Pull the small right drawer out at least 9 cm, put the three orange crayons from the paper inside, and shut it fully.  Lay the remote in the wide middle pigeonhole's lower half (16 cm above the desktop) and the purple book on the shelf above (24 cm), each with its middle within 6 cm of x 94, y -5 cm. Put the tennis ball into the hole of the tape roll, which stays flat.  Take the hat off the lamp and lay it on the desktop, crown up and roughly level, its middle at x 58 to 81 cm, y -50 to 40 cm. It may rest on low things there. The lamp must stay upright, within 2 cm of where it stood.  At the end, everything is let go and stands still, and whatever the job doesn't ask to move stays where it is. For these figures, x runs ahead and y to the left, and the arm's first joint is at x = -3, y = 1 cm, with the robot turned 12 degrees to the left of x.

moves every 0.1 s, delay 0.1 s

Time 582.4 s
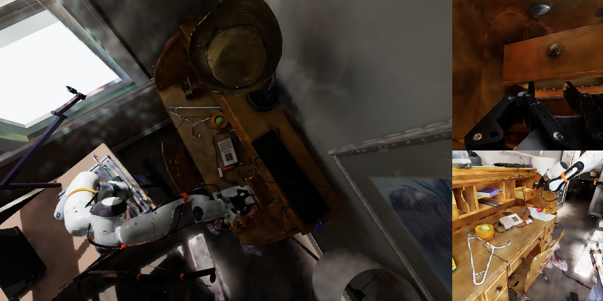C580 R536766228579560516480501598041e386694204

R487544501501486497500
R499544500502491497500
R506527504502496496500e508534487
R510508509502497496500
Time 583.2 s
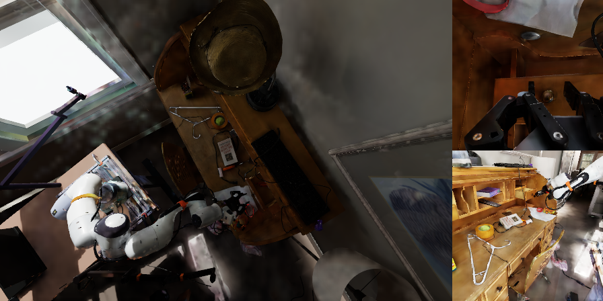C580 R534780229577559524469501595041e386704194

R505496500502501498500
R503498500
hold
hold
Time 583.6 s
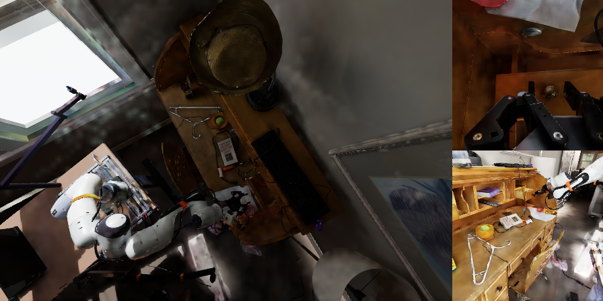C580 R535779228578558524470500595041e387705194

hold
hold
hold
hold
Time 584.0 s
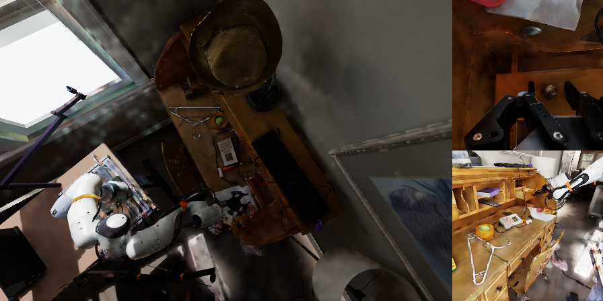C580 R535779228578557524470500595041e387705194

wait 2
R506501504
R513502508
R520503512
R525506514
R532507517
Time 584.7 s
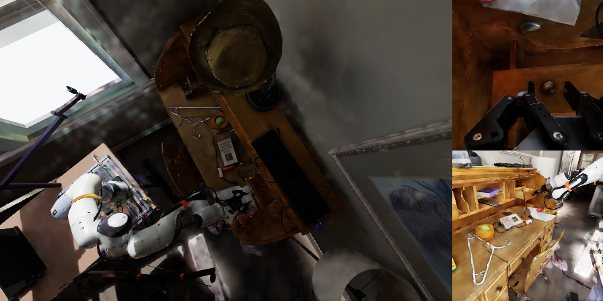C580 R538778231579556525470499595041e389708196

R538507518
R543506520
R545506521
R535506515
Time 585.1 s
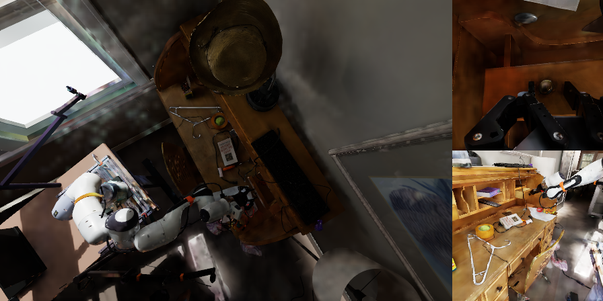C580 R548778238579557525470500596041e393716201

R534507514
R531507512
R530506512
R524505510
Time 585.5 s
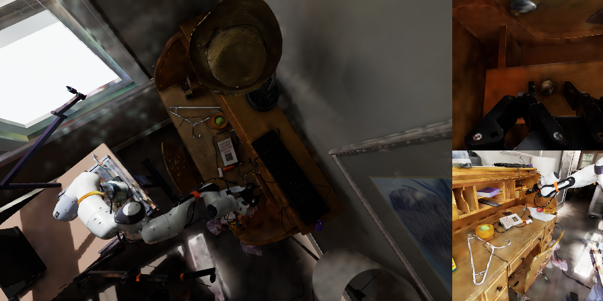C580 R555779241579556524471500596041e397723207

R521505510
R518505509
R516505508
R515504509
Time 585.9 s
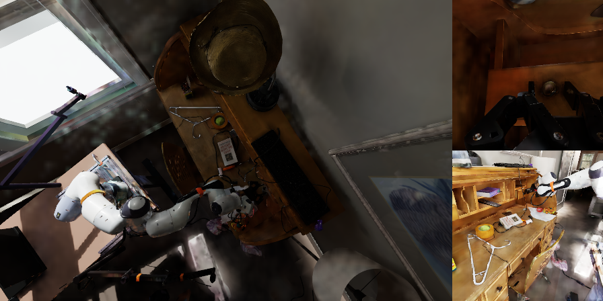C580 R560779243579556524471500596041e399729213

R514504509
R510504508
R509504509
R509503509
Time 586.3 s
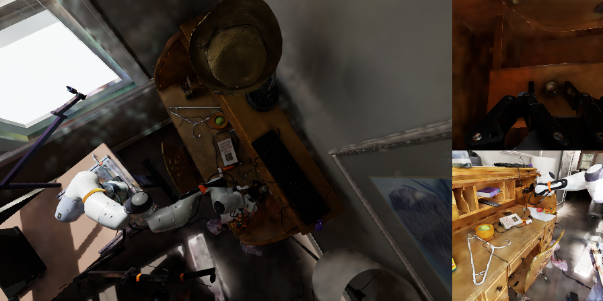C580 R563779244579556523472500596041e400734218

R508503509
R506502509
R504503508
R502503507
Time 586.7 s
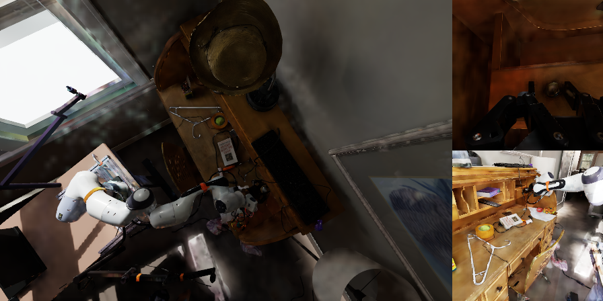C580 R564780244580556523472500596041e401737222

R501502507
R501501507
R500500506
R500500505
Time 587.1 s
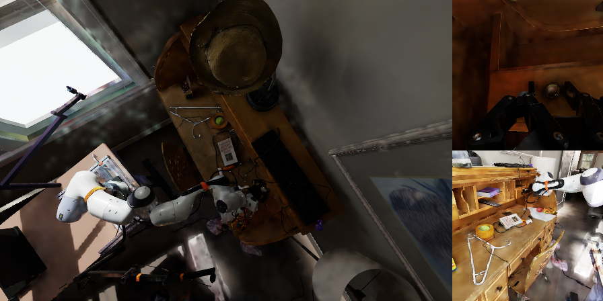C580 R565780245578557524471500596041e401738224

R500500504
R500500504
R500500504
R500500504
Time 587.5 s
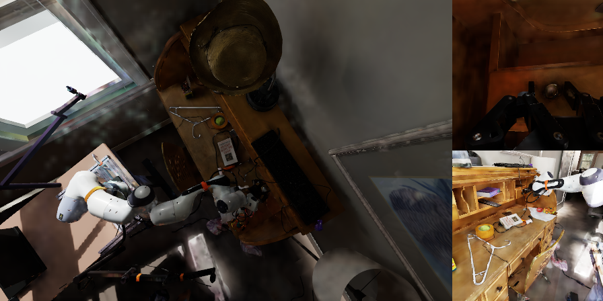C580 R565780245578558524470501595041e401738224

R500500504
R500500504
R500500504
R500500504
R500500504
R478490493500504503500
R458479483500507506500
R456479481499507506500e481412437
R435470473497507508500e468385432
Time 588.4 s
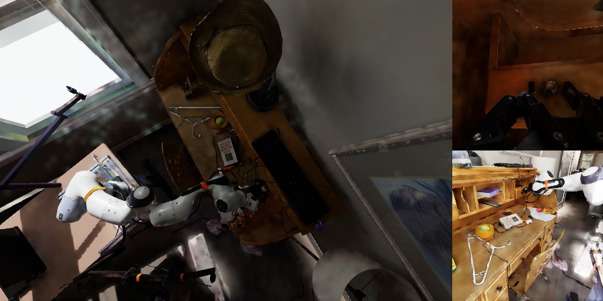C580 R564775246579557522473500596041e400730220

R416470465495506512500
R402478483492499512500
R392487508490492510500
R390490530487485507500
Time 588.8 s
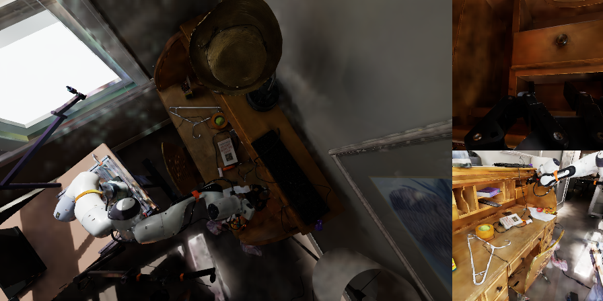C580 R555750237582555517477506597041e393706208

R391492540486481505500
R397488543486479502500
R408473534485479497500
R417462527484480494500
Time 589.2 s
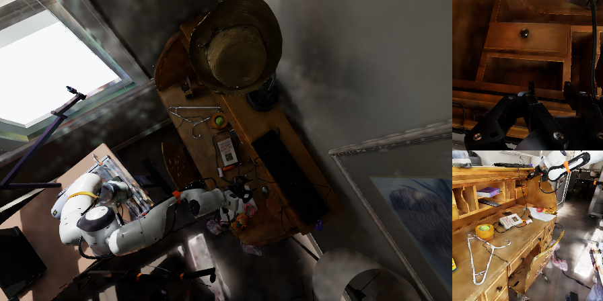C580 R533739253578556527457517589041e379686202

R423458526484480492500
R428459529486480491500
R432461532487480491500
R436464535488481491500
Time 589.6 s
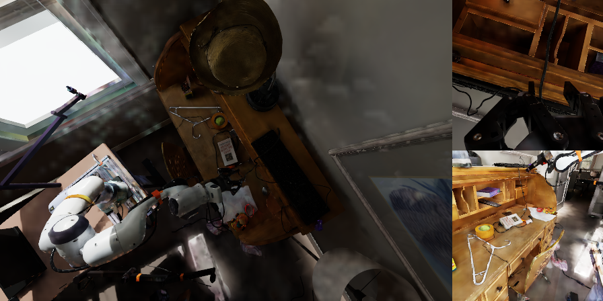C580 R516718265578550538443532575041e367676196

R440465537489482491500
R444466541490482491500
R447466543492482491500
R450466546494482490500
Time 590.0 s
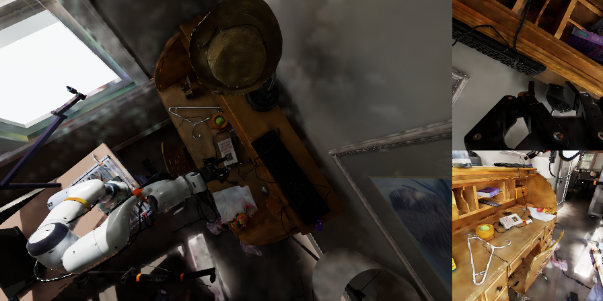C580 R502700279576544549435546560041e359673192

R453466547496482490500
R455467549497482490500
R457467550498482490500
R458466552498482490500
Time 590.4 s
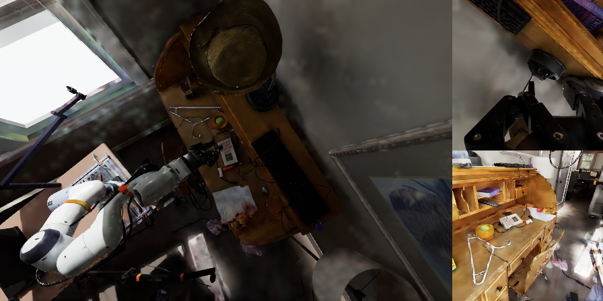C580 R490682295571536561431555547041e358674189

R459465554498482490500
R461464556498482489500
R463462556498483489500e527522499
R464461556499483489500e531522505
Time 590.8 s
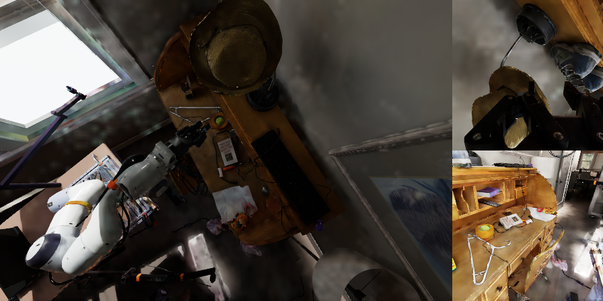C580 R477664315561526575431564533041e364679189

R465460557499483489500
R472469547499485491500
R478478538498488492500
R487493523497493495500
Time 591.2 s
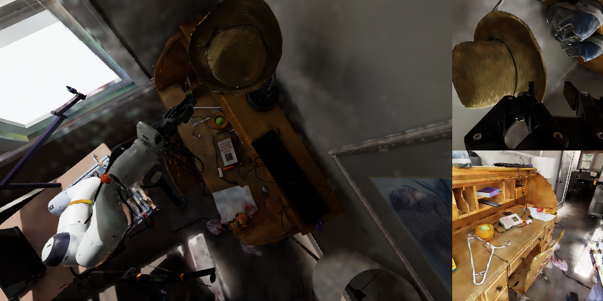C580 R469650329551520584433571524041e371683192

R493504512497497498500
R496511505497499499500
R496513502497500500500
R495514503497500500500
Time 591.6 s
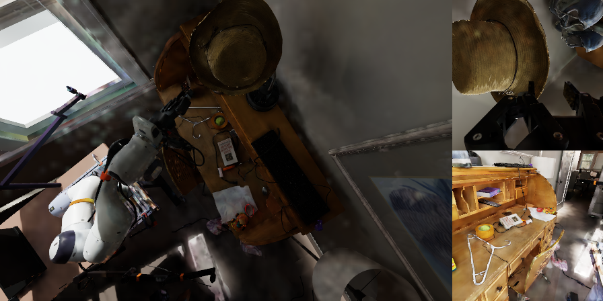C580 R469649330550519585434572523041e374684193

R495514504497500500500
R495513504
R496511502
R498508500
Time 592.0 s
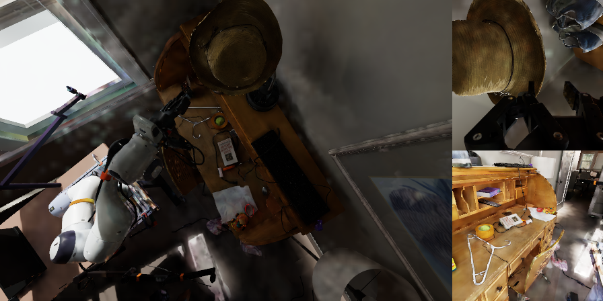C580 R467651331549520585434572521041e373684193

R501506498
R502503497
R502501498
hold
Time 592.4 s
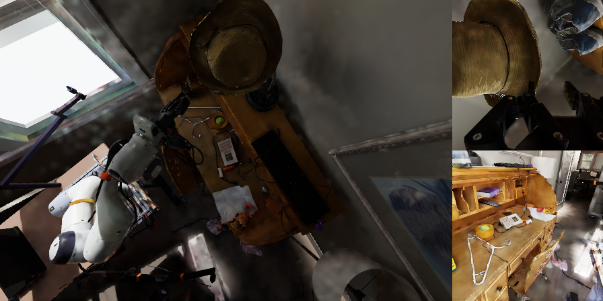C580 R467652331549521584434573520041e373684193

hold
hold
hold
hold
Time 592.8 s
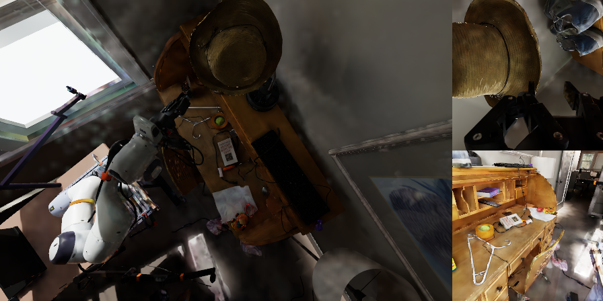C580 R467652330549521584434572520041e373684193

hold
hold
hold
hold
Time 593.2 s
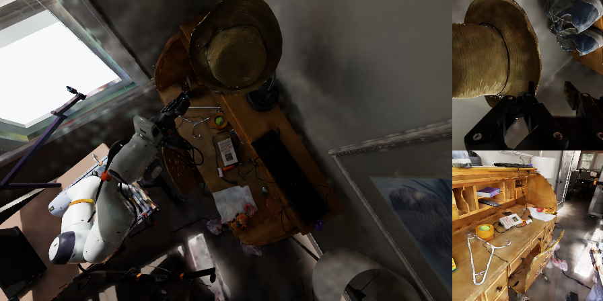C580 R467652331549521584434572521041e373684193

hold
hold
hold
hold
hold
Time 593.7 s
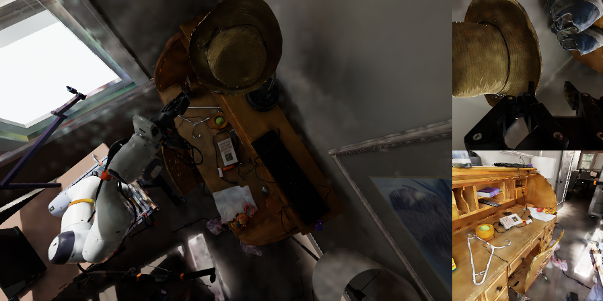C580 R467652331550521584434572521041e373684193

R507503513500501500500
R514505526
R517506533500502500500
R519503536500502500496
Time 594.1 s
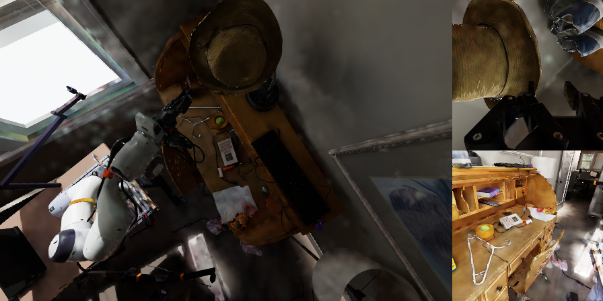C580 R469655335550521584434572521041e374683196

R518501532
R518499526
R516499521
R513498514
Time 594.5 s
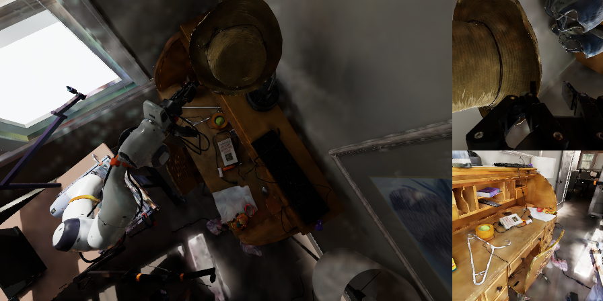C580 R473656344551521584434572522036e378681204

R511499512
R510500510
R509502510
R509503511
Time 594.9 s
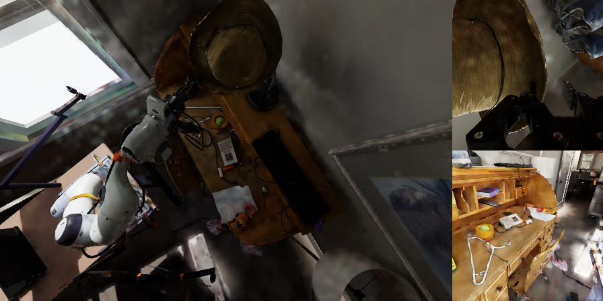C580 R475655346551521583435572522036e379681208

R509504512
R509504512
R507503510
R505502507
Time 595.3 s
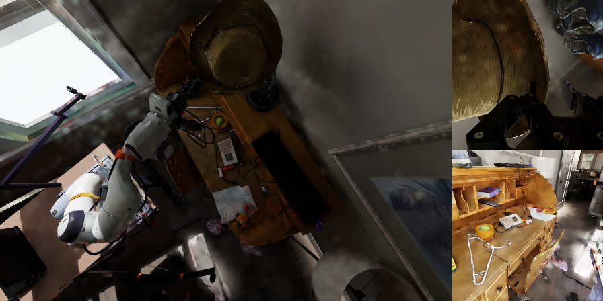C580 R477656349551520583435572523036e380681210

R504502505
R503503504
R503503504
R503504504
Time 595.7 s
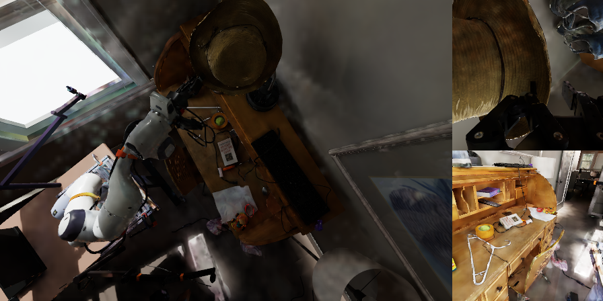C580 R477656349552520583435572523036e381681211

R503503504
R502502503499501501464
R501501501499501500464
R500501500499501500467
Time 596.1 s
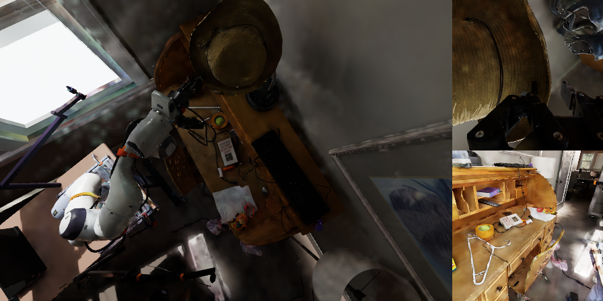C580 R478656350552521583435572523024e381681212

R500501499499501501476
R500501499500500501486
R500502499500500501495
R499502499500500500495
